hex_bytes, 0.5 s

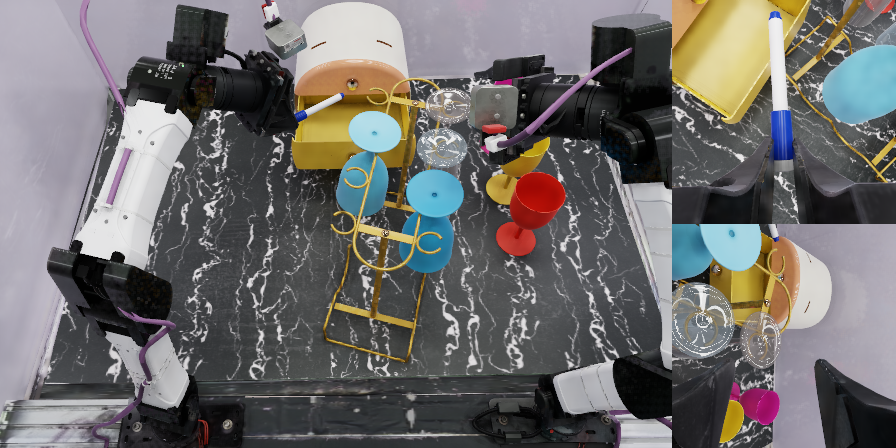R 165 521 481, -77 42 48, -2 -77 64, 60. L -89 639 565, 70 58 41, 56 -9 -83, 14. Camera 951, -3 86 51, 100 3 0

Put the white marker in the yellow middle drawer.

66D75263F7366E0A7B577700636AB18036DCA6DFFF
